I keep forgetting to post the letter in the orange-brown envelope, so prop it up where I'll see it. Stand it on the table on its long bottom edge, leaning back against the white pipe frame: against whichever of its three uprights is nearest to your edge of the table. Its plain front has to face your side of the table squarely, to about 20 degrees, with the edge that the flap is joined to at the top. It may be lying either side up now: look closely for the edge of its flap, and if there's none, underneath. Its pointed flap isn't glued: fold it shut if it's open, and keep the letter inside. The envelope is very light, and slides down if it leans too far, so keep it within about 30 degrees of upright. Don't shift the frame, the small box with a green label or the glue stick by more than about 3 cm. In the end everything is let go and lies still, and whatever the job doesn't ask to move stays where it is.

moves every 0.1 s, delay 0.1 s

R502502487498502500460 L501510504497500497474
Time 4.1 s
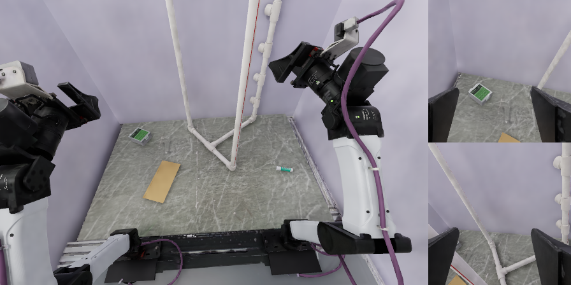C551 R549563368470487594589531533087 L406570345484501599598487516086

R505504473497505500460 L501520507495500495474
R502510460495506500460 L501529510492501492481
R498511451495506500460 L501533510491501491500
R494512449494505500460 L503531509492501490500
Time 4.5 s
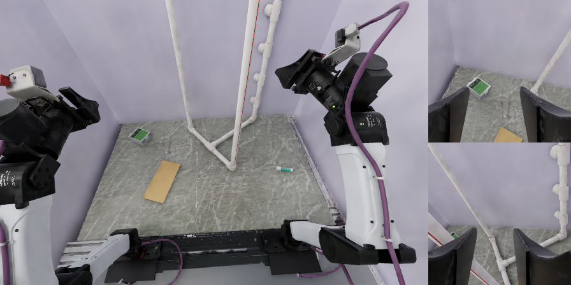C551 R549566361472491596590533529036 L406576347485507599597484516061

R498511467495505500472 L502521506495500492500
R493521478492503499495 L501523506494500492500
R487529486489501498500 L501524506494500491500
R478536484487498497500 L501531508492500489500
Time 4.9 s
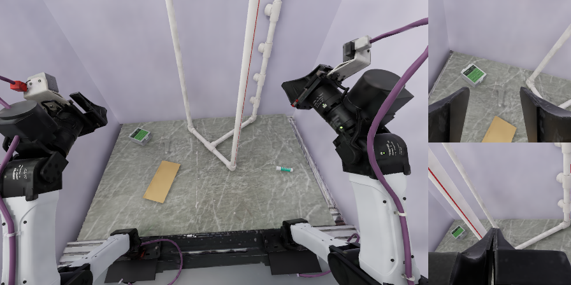C551 R545568348472494596589535528000 L406584350486515598596479517061

R485526486490499497500 L501525506493499491500
R485522486492499497500 L501525505493499491500
R482520488493498497500 L501525504494499491500
R472524488492495496500 L501531505492499489500
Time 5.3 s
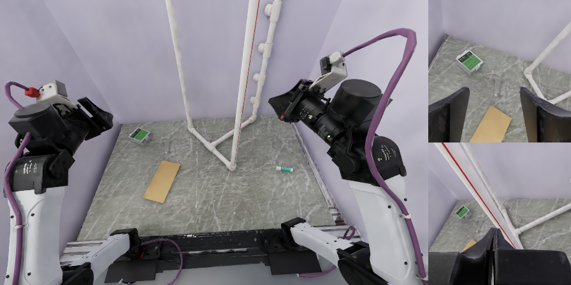C551 R538576344466506594589535530000 L407592352487524596594473520061

R479519492493496497500 L500524503494499491500
R479518495494497497500 L501522501494498491500
R476518497494497497500 L501524501494498491500
R466522495493495496500 L501530502492498489500
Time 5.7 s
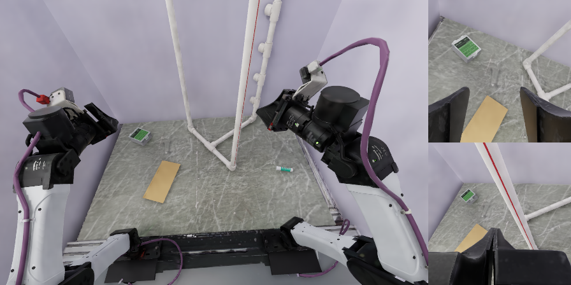C551 R529581340458513590587534535000 L407601353488532594592467523061

R474518497493496497500 L501524501494498491500
R476519498494498497500 L500522500494498491500
R475518497494498497500 L501524500494497491500
R467520494494496497500 L501529500493497489500
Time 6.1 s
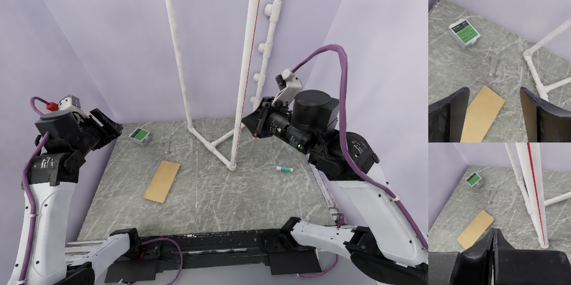C551 R520587337452521585586532540000 L408608353489540591588462527061

R473515496495497497500 L501524499494497491500
R474518499494499497500 L500522498494497491500
R473519499494499497500 L501521498494497491500
R467520496494498497500 L501527497493496490500
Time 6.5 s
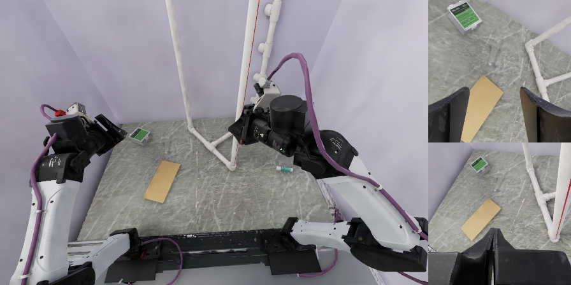C551 R510592335447529580584531544000 L408616353491547588584457532061

R475516498495499498500 L500523497494497491500
R475517501495501498500 L500523497494496491500
R474518503494502498500 L500522496494496491500
R467522502493501498500 L501526496493496490500
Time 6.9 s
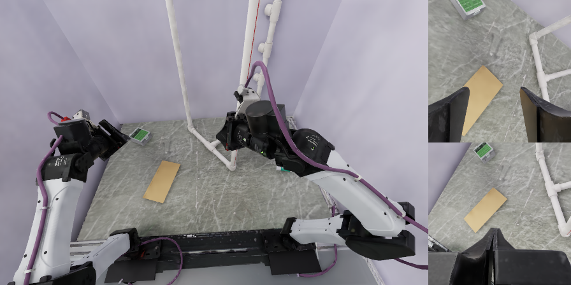C551 R501598334446536576584531546000 L409624352492554584580453537061

R474517502494501499500 L501521496494496491500
R475515505495502500500 L501521495494496491500
R476512507495504501500 L501521495493495491500
R470515509494504501500 L501527493492495490500
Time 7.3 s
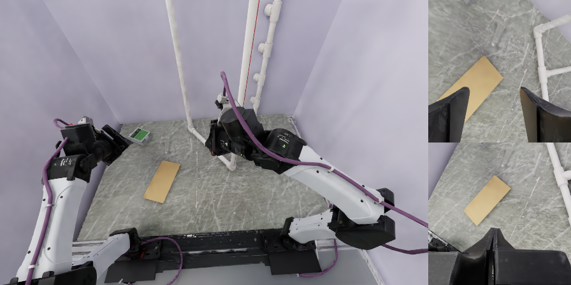C551 R491607334447545572585530544000 L409631351494559580575450543061

R474510509495503502500 L500521494493495492500
R475510512495504503500 L501522494493495491500
R475507514495505505500 L502522493493495491500
R470508517494505506500 L502527492492494490500
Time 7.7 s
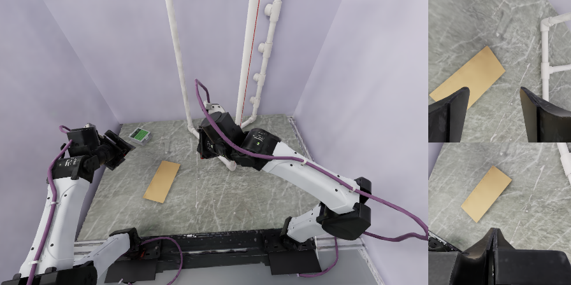C551 R483617337451554568587530539000 L410638349496566575569447550061

R474505515496504505500 L501522493493495492500
R474508517495504506500 L501520492493495492500
R474507518494504507500 L501520492493494491500
R469507523494505509500 L502526490491494490500
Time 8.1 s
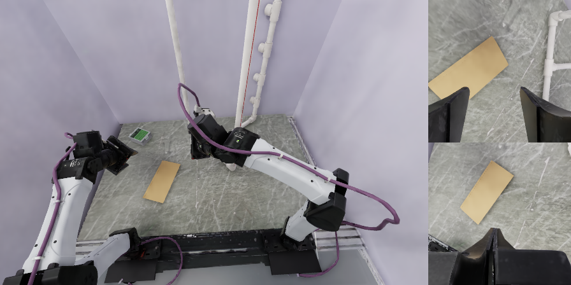C551 R475624340454560565589531534000 L411644347498571571563446556061

R475504521495504508500 L501521491493495492500
R476508522495504508500 L502521491493494492500
R475508522494504508500 L502520490493494491500
R471508527494504510500 L503525488491493490500
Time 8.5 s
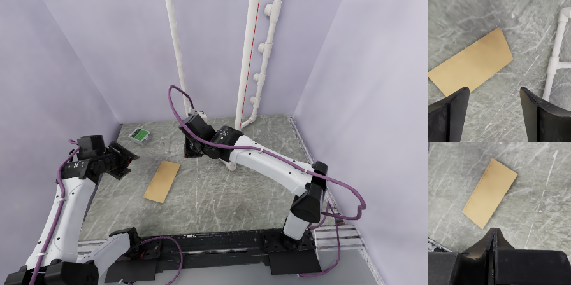C551 R469632346456564562589535528000 L412651345500576565556446563061

R475504523495504509500 L502519490493494492500
R476509522494503508500 L503519490493494492500
R476508523494503509500 L503519489492493492500
R472509528493504511500 L503524487491493491500
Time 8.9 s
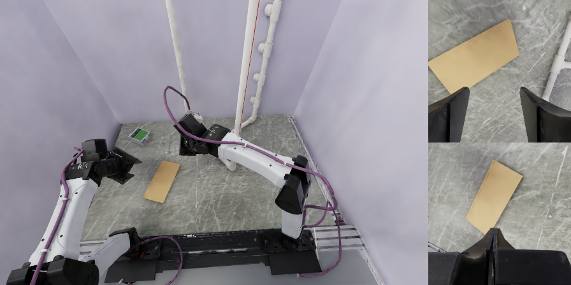C551 R463639351456568559590539522000 L412656343502579561550447568061

R478507523495503509500 L502519489492494492500
R477511523494503509500 L502520488492493492500
R476511522494502510500 L503520487492493492500
R471511527493503511500 L504524485490492491500
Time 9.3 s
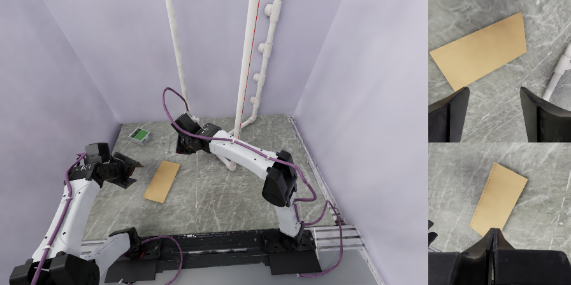C551 R458646357456571554589543516000 L413662340504583556543449574061

R477507523495503510500 L503519487492493493500
R478512523494502510500 L503519487492493492500
R479514522494502510500 L503521487492493492500
R475515527493502512500 L504526484490492491500
